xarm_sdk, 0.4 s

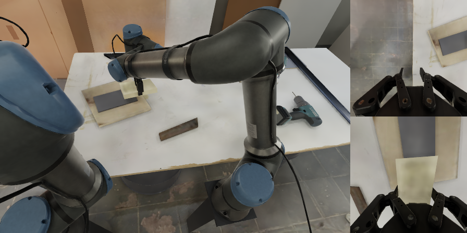R 576 9 78, 0 0 -100, 99 15 0, 84. L 449 433 206, 17 0 -99, 0 -100 0, 50. Camera -116 7 748, 58 -18 -79, -18 -98 9
right.set_servo_cartesian([576.4, 9.5, 77.8, 179.9, 0.1, 98.6])
right.set_gripper_position(817)
left.set_servo_cartesian([449.4, 432.9, 205.8, 179.9, -9.8, 0.0])
left.set_gripper_position(486)

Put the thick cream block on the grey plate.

right.set_servo_cartesian([570.2, 123.9, 70.6, 179.9, 0.1, 105.5])
right.set_gripper_position(425)
left.set_servo_cartesian([449.5, 432.7, 205.7, 179.9, -9.7, 0.0])
left.set_gripper_position(488)
